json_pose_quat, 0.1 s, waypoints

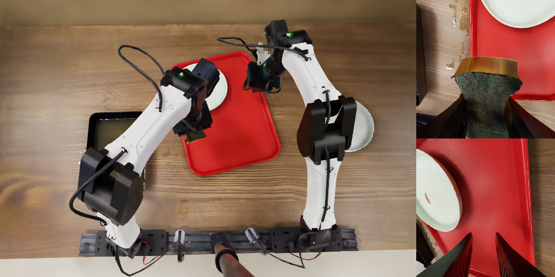R 462 -110 68, -1 38 -93, -3 -93 -38, 30. L 305 67 134, 0 -1 -100, 30 -95 1, 45. Camera 32 30 894, 30 -1 -95, -2 -100 0
{"right": {"position": [0.462, -0.110, 0.068], "rotation": [0.192, -0.981, 0.015, 0.008], "gripper": 0.030}, "left": {"position": [0.305, 0.067, 0.134], "rotation": [0.004, 0.988, 0.154, -0.002], "gripper": 0.045}}

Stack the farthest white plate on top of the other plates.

{"right": {"position": [0.478, -0.081, 0.068], "rotation": [0.182, -0.983, 0.022, -0.002], "gripper": 0.031}, "left": {"position": [0.305, 0.067, 0.135], "rotation": [0.004, 0.989, 0.151, 0.002], "gripper": 0.040}}
